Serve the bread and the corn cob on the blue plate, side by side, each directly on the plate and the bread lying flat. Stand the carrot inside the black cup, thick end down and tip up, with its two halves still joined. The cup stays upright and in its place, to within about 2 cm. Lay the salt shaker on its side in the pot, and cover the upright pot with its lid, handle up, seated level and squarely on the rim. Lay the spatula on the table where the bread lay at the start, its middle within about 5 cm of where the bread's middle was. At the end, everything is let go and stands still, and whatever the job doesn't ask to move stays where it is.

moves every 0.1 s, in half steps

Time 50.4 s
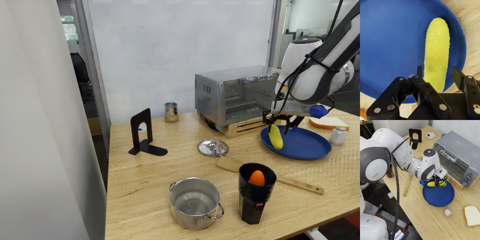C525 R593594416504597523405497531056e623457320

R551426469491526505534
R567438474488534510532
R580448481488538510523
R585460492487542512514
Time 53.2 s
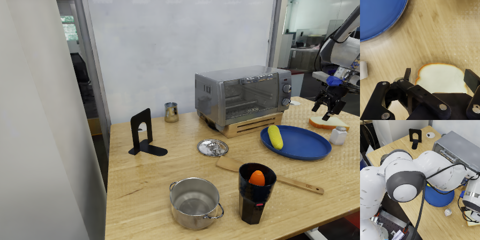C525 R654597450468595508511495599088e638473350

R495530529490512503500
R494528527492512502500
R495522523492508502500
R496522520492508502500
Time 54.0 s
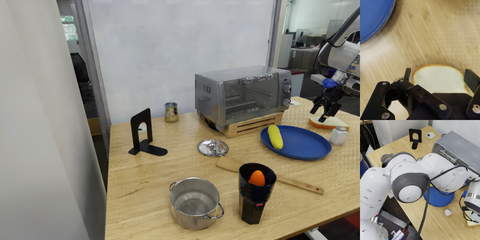C525 R654600453466594509518497598088e638476353

R496514514494502500500
R496514514494502500500
R495512512494502500500
R495514510494502500500
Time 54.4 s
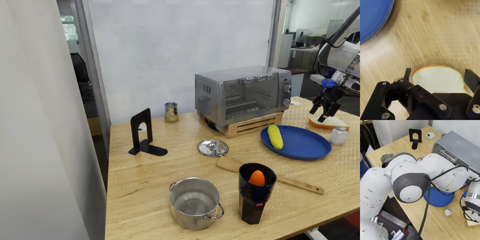C525 R654601454466594508519498598088e638477353

R497512509
R500510506
R501506504
hold
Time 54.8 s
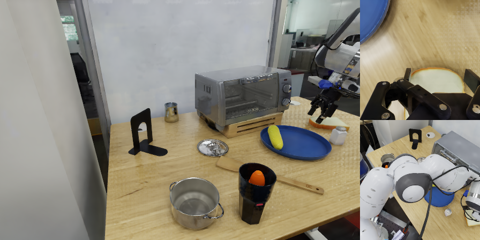C525 R653603455466594507520500598088e637479355

R504496499
R503494497
R503496497
R501496496
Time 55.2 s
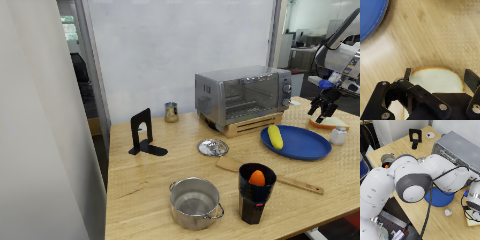C525 R654602455466594507520500598088e637480355

R501496496
R501496496
R501496496
R501496496
R499496496
R499498496
R499498496
R499498496
R497498497
R497498497
R499500496
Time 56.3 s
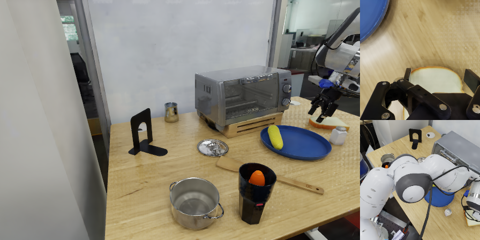C525 R654602455466594506519500598088e638480355

R499500496
R501502496
R501502496
hold
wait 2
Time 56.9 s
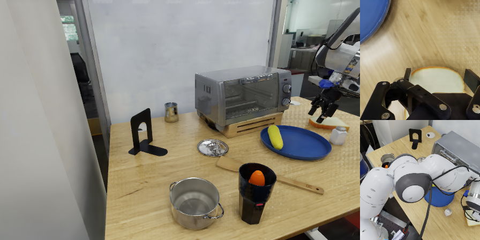C525 R653602455466594506519501598088e637479355

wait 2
R502504499
R502508499
R502508499
R503508501
R501508504
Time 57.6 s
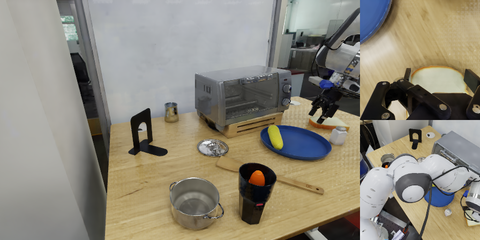C525 R654603454466594506520501598088e637479355

R501506504
R501506504
R501506504
R502506506
R500504506
R500504506
R500504506
R499504504
R499504504
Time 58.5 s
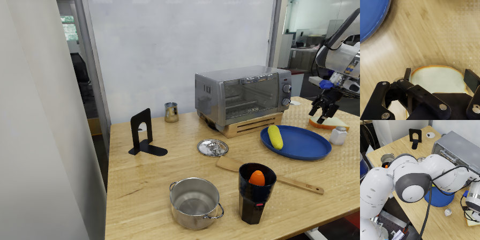C525 R654603454467594506520501598088e637479355

R499504503
R499504503
R499504503
R501504502
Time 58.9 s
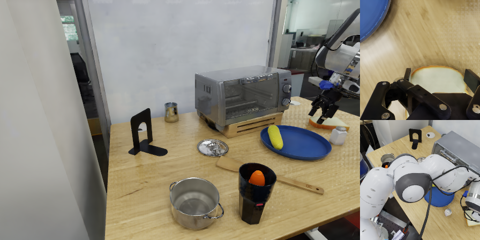C525 R654603454467594506519500598088e637479355

hold
hold
hold
hold
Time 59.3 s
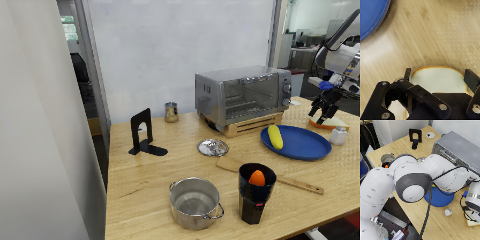C525 R654603454467594506519500598088e637480355

hold
R501502502
R501508502
R501508502
R501506502
R501504502
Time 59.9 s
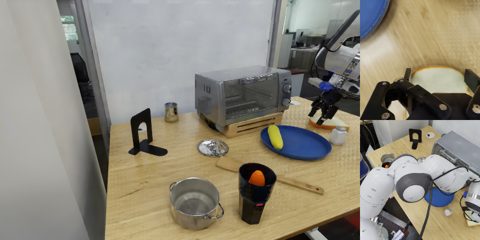C525 R654604454467594506520500598088e637480355

hold
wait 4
R501504502
R501508502
R501508502
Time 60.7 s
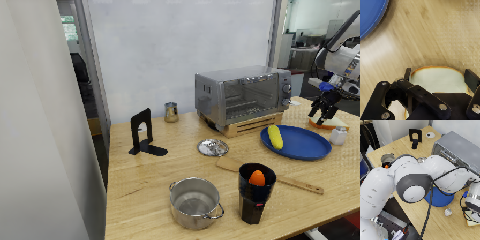C525 R654605454466594507519500598088e637480356

R501506502
R501504502
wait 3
R500506500
R500510500
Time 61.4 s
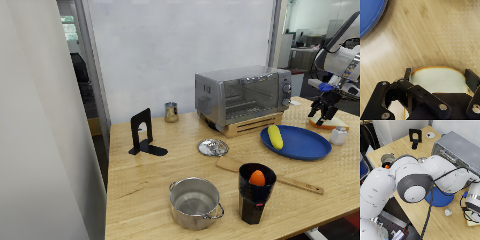C525 R654606454466594507519500598088e637481356

R500508500
R500506500
hold
hold
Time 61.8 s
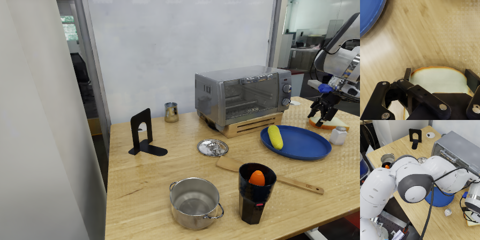C525 R654607454467594506519500598088e637482357

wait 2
R500504500
R500508500
R500508500
R500506500
R500504500
hold
